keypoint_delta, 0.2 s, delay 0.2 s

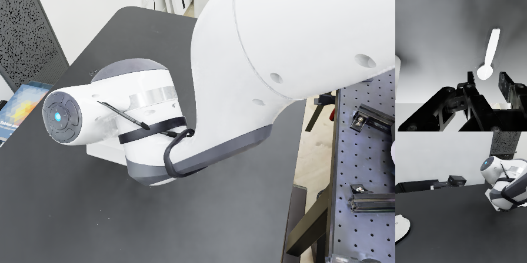R -104 553 470, 21 72 66, -95 0 31, 36. Camera 620, 0 81 59, 100 0 0

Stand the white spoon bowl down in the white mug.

R485516491498480523506480518
